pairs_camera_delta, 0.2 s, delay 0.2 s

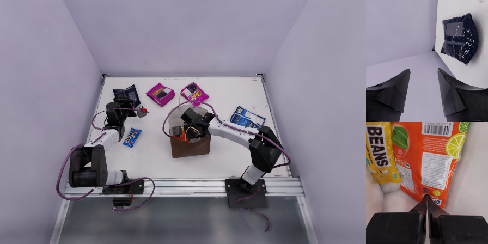R 81 56 966, -17 21 96, -14 -97 19, 0. L -324 -116 970, 9 -65 75, -4 75 66, 55. Camera 969, 1 -49 -87

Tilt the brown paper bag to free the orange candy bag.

R: position x=-4 y=-6 z=-2 rotation rx=+1.3 ry=-1.0 rz=+0.6 | L: position x=+0 y=+0 z=+0 rotation rx=+0.0 ry=+0.0 rz=+0.1 grip=+1
